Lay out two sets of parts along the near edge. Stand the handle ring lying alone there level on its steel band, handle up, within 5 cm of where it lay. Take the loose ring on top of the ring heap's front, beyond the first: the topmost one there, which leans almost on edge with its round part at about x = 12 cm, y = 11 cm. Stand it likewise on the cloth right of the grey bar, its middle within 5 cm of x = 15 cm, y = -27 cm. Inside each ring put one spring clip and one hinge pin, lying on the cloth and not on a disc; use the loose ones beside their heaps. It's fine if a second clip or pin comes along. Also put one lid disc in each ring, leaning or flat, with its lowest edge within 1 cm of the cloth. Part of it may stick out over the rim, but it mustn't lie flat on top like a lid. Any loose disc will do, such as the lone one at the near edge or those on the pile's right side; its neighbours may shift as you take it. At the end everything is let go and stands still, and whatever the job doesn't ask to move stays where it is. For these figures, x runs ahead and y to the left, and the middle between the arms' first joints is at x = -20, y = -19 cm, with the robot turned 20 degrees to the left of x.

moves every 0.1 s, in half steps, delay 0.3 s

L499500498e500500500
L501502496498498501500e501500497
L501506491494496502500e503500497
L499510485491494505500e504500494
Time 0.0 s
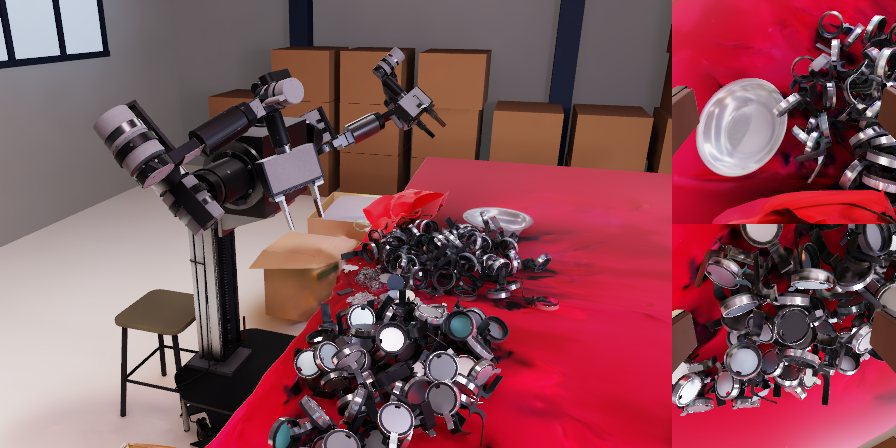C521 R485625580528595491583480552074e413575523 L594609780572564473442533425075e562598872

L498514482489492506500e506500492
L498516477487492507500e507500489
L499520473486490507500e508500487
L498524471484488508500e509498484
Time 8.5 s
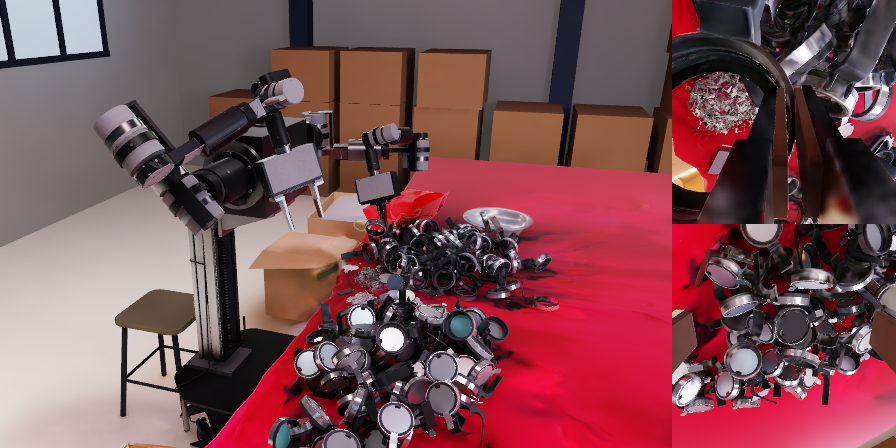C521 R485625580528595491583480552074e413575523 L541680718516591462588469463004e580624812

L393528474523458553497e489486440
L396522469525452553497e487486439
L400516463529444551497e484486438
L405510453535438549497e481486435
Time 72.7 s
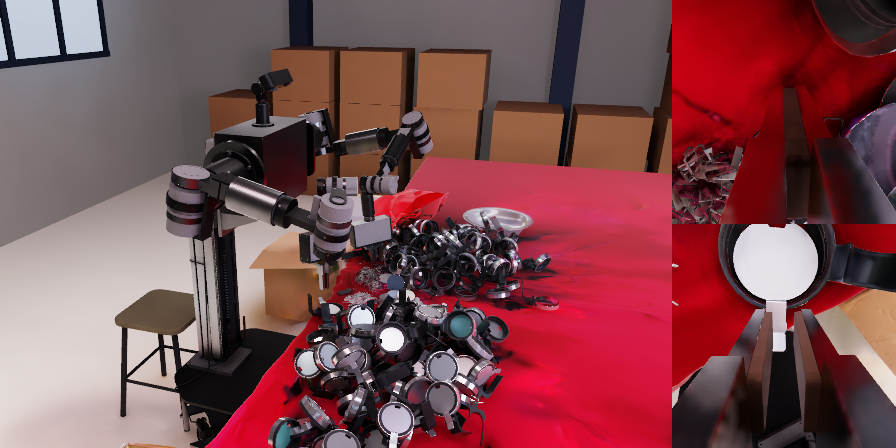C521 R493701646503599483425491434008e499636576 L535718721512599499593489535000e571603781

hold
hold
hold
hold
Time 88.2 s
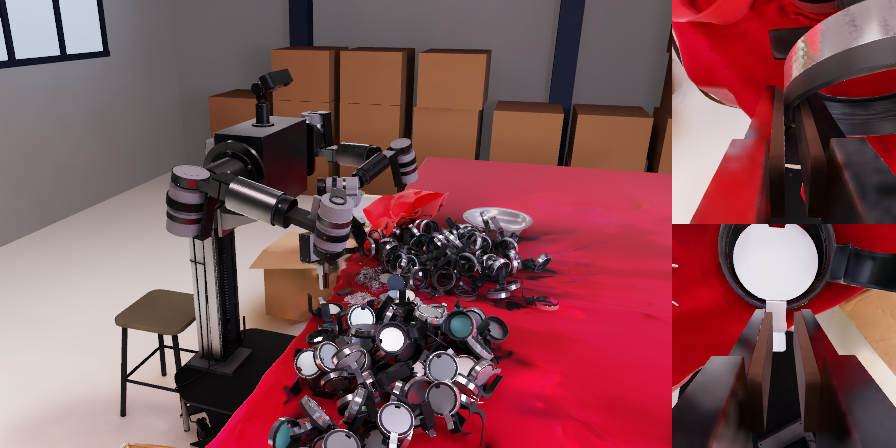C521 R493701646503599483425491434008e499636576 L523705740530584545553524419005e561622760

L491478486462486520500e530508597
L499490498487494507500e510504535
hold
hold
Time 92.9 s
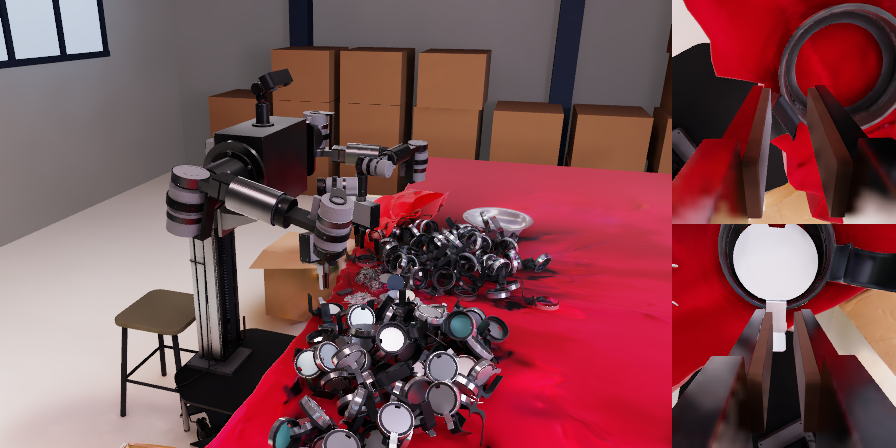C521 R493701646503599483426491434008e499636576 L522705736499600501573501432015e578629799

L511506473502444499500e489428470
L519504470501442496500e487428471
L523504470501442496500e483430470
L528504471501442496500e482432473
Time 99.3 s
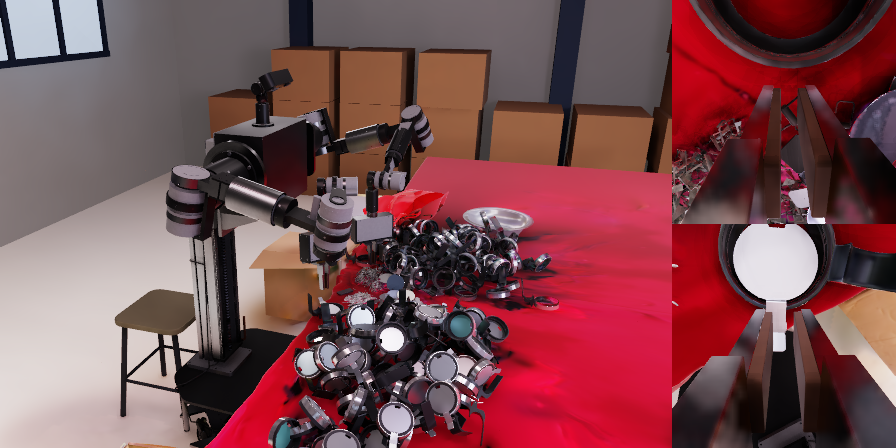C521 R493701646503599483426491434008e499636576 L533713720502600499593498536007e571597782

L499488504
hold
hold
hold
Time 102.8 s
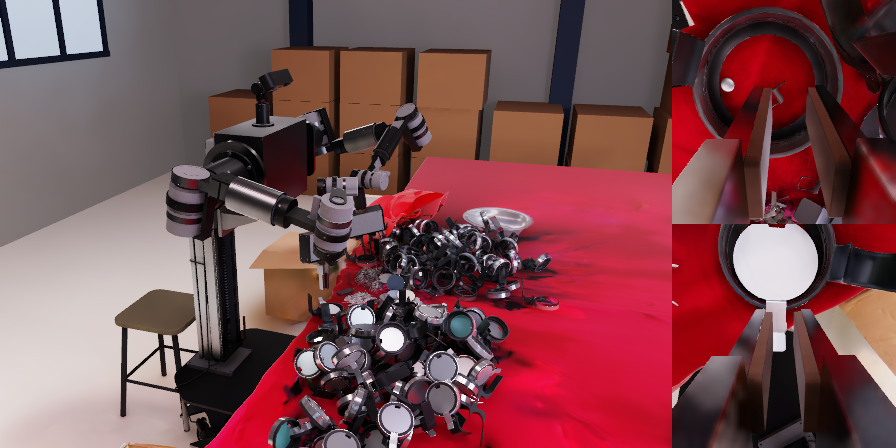C521 R493701646503599483426491434008e499636576 L530708731515597519597481516014e565594773

L502474499
L500474500
L499474498500500500504e503496509
L499476498e503498509
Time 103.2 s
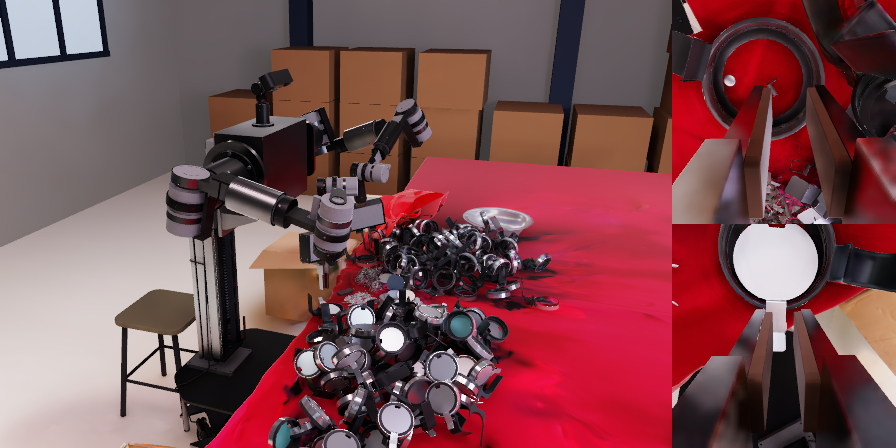C521 R493701646503599483426491434008e499636576 L530703731515597519597481516014e565590775

L500488500
hold
hold
hold
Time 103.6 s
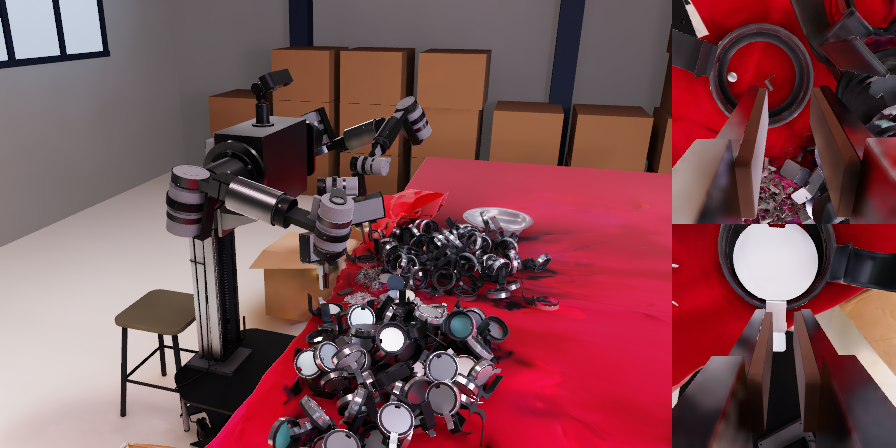C521 R493701646503599483426491434008e499636576 L530698731515597519597481516017e565589776

L503492501498496501500e507502514
L513468508493486505500e526510550
L528444520486474509500e545520597
L542426536483462510500e552530634
L555418553481456511500e546540653
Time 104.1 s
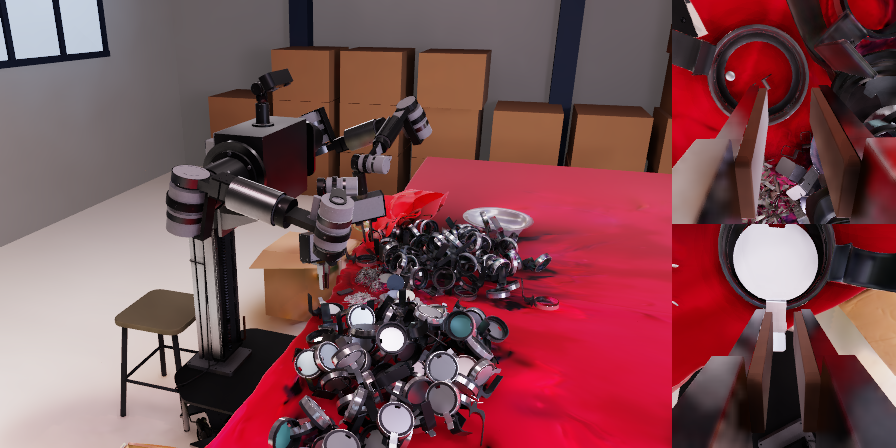C521 R493701646503599483426491434008e499636576 L531695731514597518597482519017e567590781

L561424563480456509500e533546658
L558434568483460506500e517546645
L546450562489468504500e505538615
L527472541492480503500e500524570
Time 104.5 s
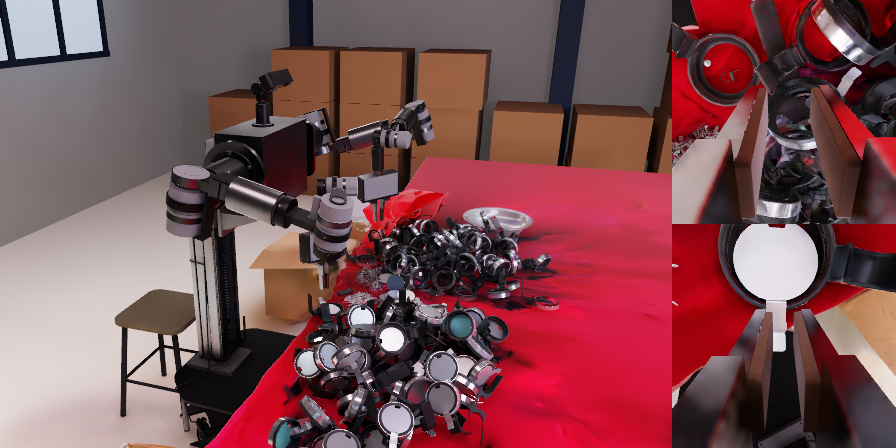C521 R493701646503599483426491434008e499636576 L541679741503600507588493548017e576596808

L512492515496492501500e499510528
hold
hold
hold
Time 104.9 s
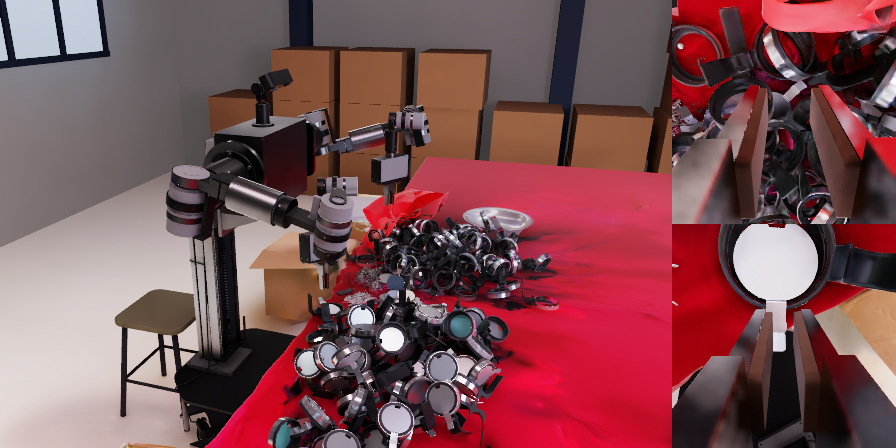C521 R493701646503599483426491434008e499636576 L549670752500600500577500564017e578603830

hold
R510504517503502501500e503504508
R537510561510508503500e510510535
R562514609518516502500e518516562
R577516634520522503500e520520580
R577516634519522506500e518518585
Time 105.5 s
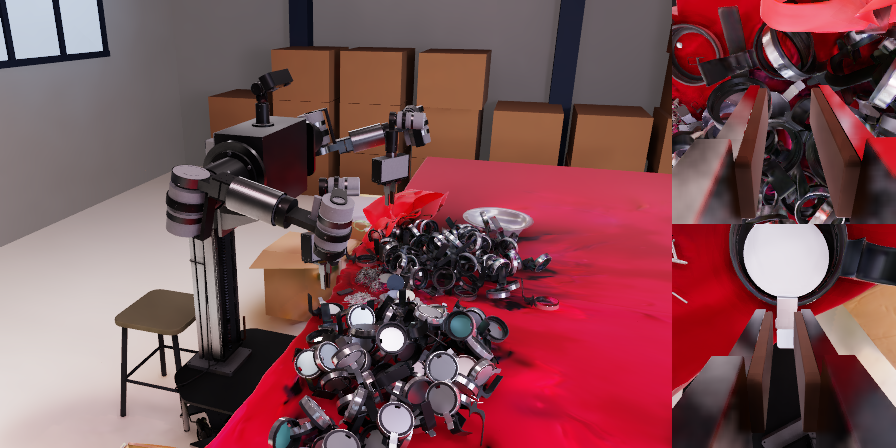C521 R495702650502599485424492435008e499637579 L549670752500600500576500565017e578603830

R564514613516518503500e511514573
R539510569511512500500e505510545
R513504525504504501500e501504515
hold
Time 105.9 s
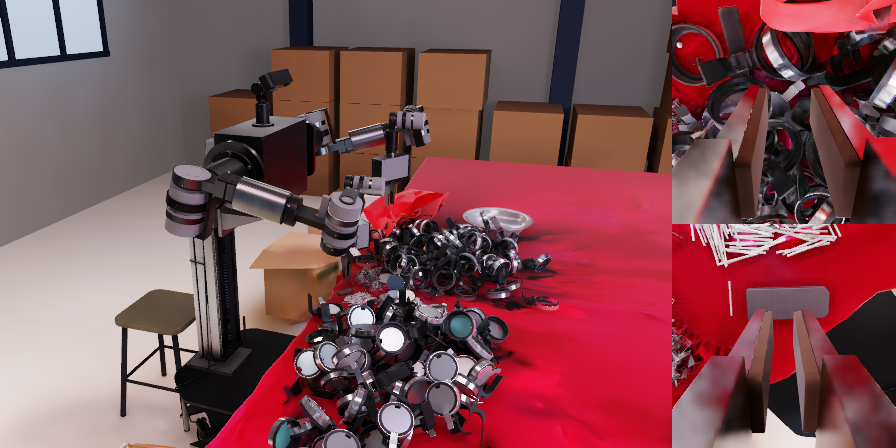C521 R512705677498600500415498447008e503641594 L549670752500600500576500565017e578603830

hold
hold
hold
R501508497
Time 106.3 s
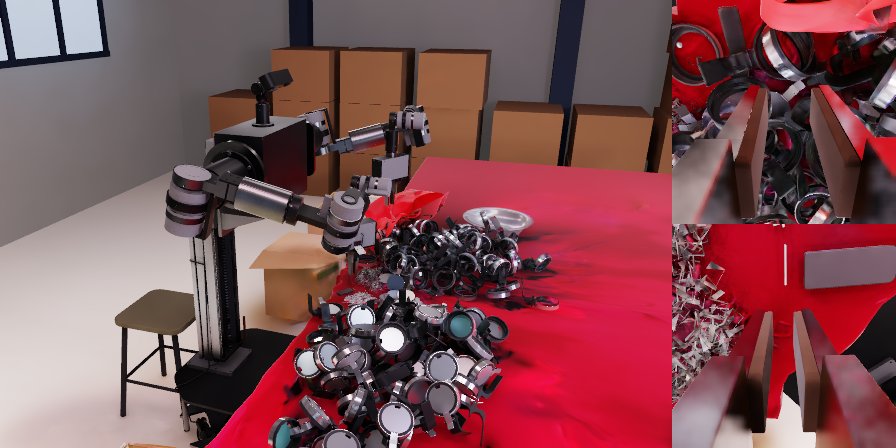C521 R515706683498600503413500450008e503642599 L549670752500600500576500565017e578603830

R504518494
R502514495
R501512496
R502516495
R502514495
R502514495
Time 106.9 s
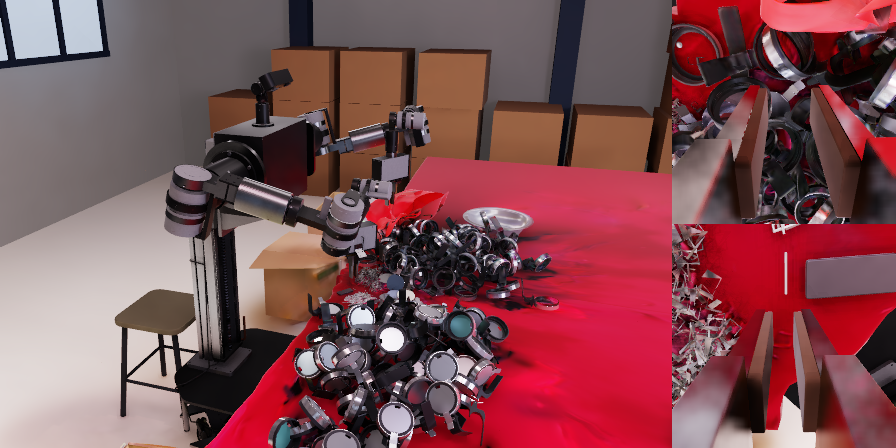C521 R516709682498600503413500450008e503643598 L549670752500600500576500565017e578603830

R503514497
R501512497
R501512497
R501510497
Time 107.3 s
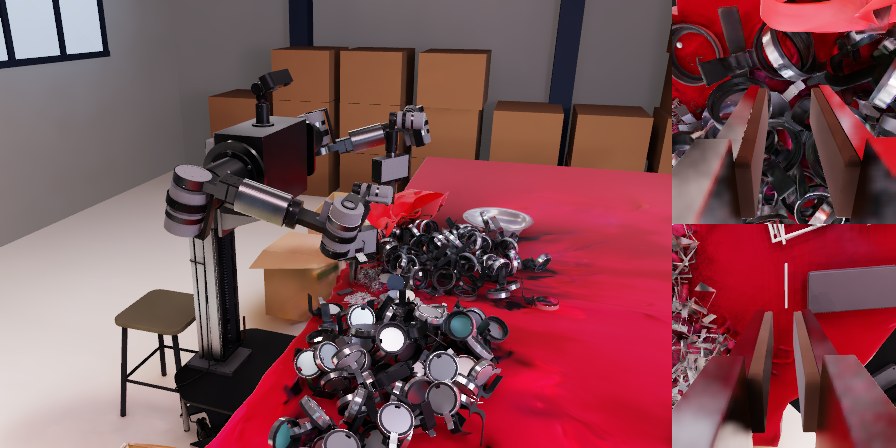C521 R516712681498600503413500450008e502645597 L549670752500600500576500565017e578603830

R499508498
R500508500
R500508500
R500508500
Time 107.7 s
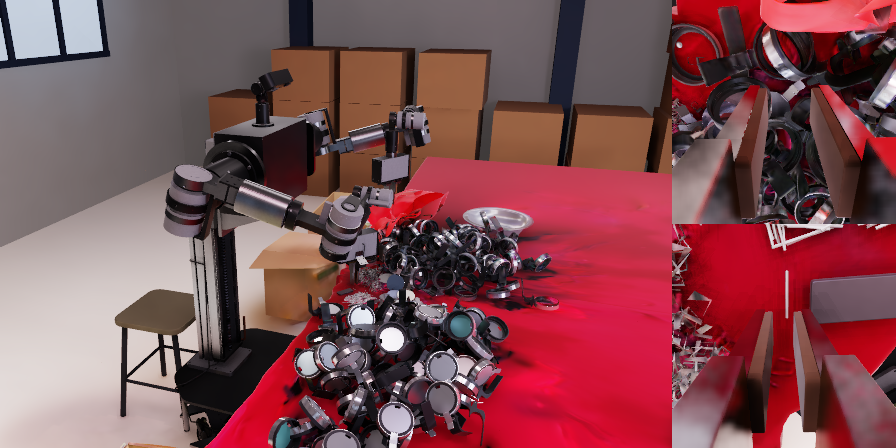C521 R516714681498600503413500450008e502646597 L549670752500600500576500565017e578603830

R500508500
R499506498
R499504498
R500504500
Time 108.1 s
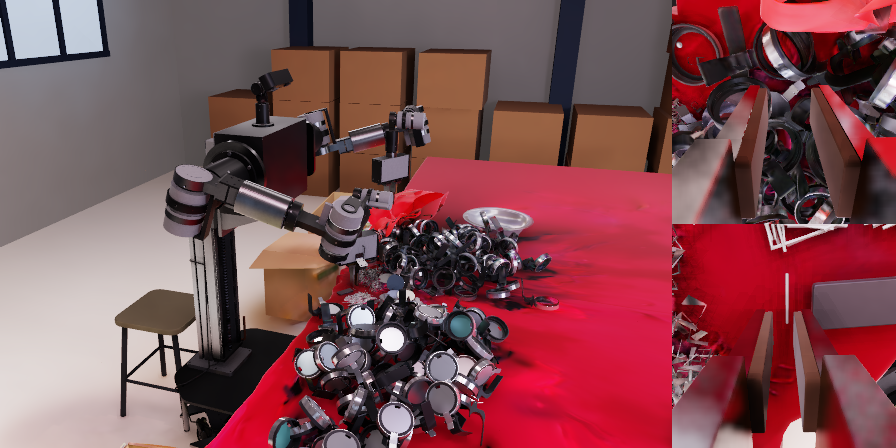C521 R516716681498600503413500450008e502647596 L549670752500600500576500565017e578603830

R500506500
R500506500
R500504500
R500504500
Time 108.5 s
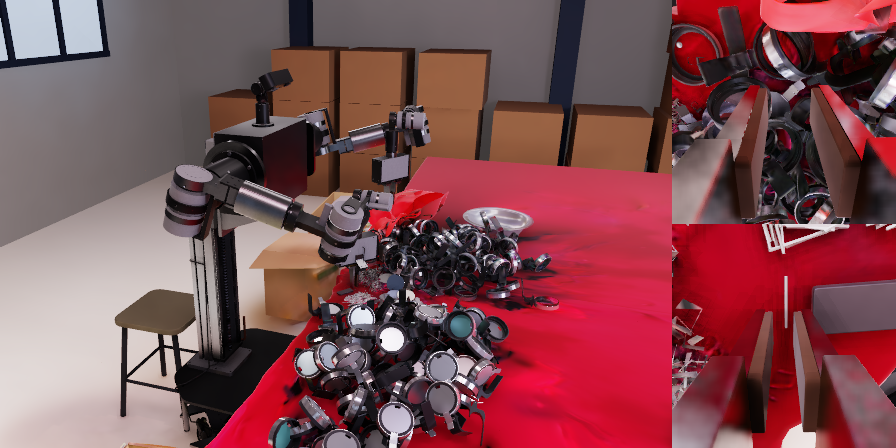C521 R516717681498600503413500450008e502647596 L549670752500600500576500565017e578603830

R500506500
R500504500
R500504500
R500504500
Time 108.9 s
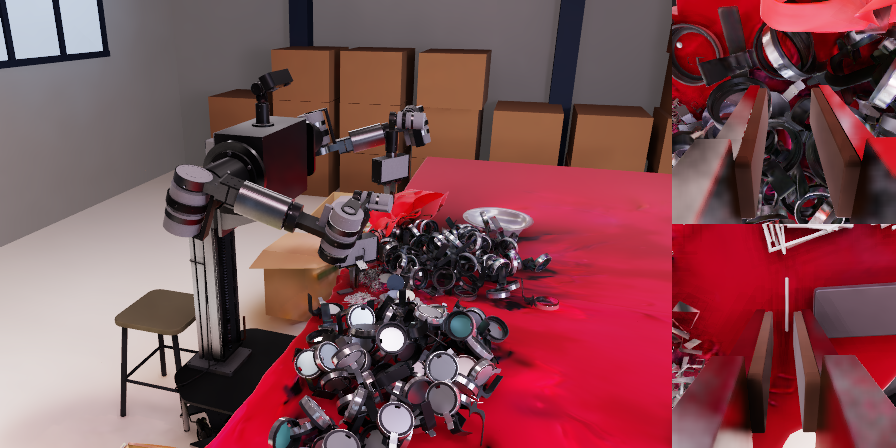C521 R516718681498600503413500450008e502648596 L549670752500600500576500565017e578603830

R500504500e496514501
Re496512501
hold
hold
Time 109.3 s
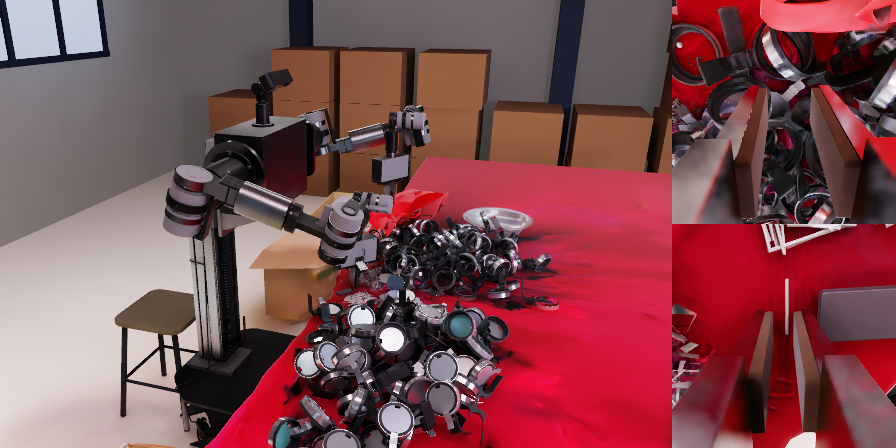C521 R516719681498600503413500450008e501648596 L549670752500600500576500565017e578603830

hold
R500502500500500500495
R500502500500500500495
R500500500
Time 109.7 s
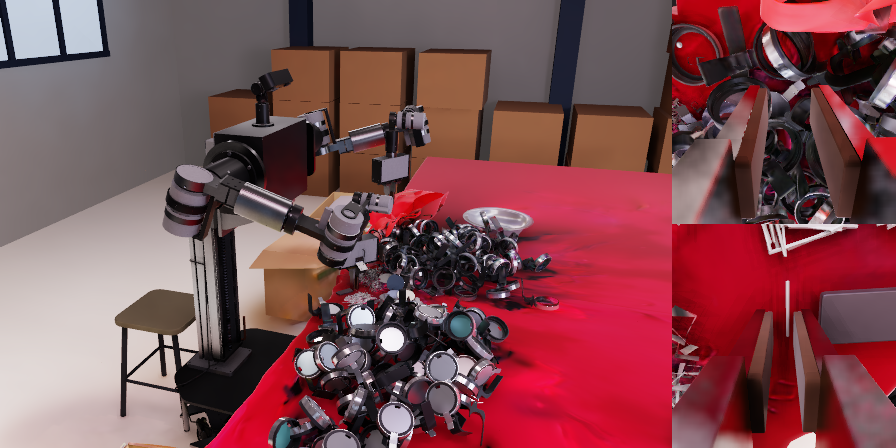C521 R516719681498600503413500450008e501650597 L549670752500600500576500565017e578603830

R499498498
hold
hold
R500490500
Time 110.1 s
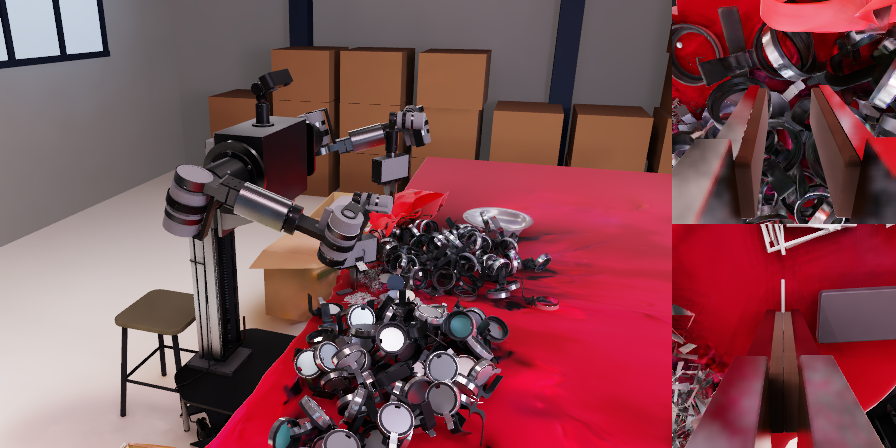C521 R516719681498600503413500450000e501649596 L549670752500600500576500565017e578603830

R500482500
R500478500
R500478500
R503478501
R503478503
R506478504
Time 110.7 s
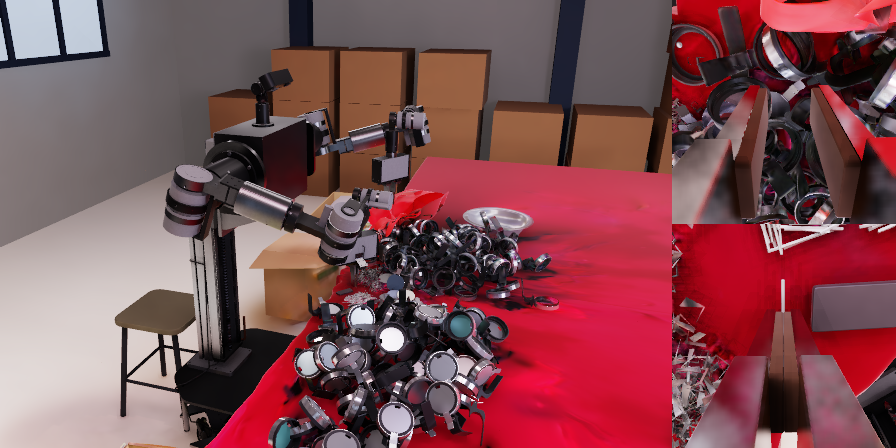C521 R516715681498600503413500450000e502648596 L549670752500600500576500565017e578603830

R508480504
R508482504
R508482506
R505490502
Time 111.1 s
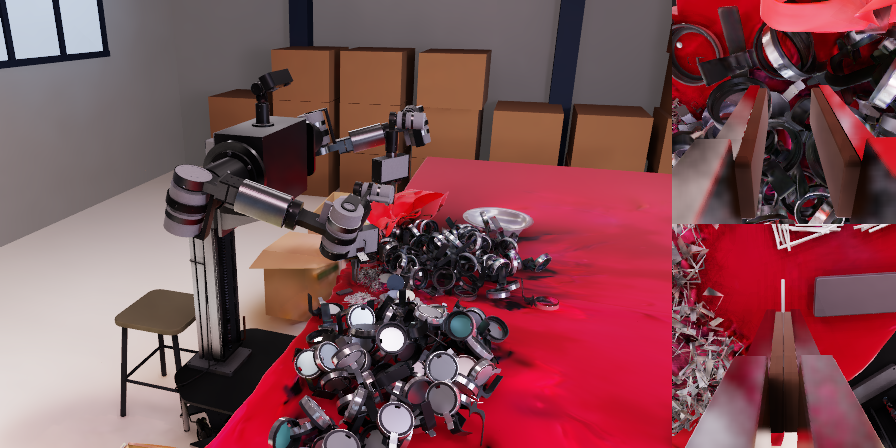C521 R517711681498600503413500450000e502645597 L549670752500600500576500565017e578603830

hold
hold
hold
R498496511502494499500
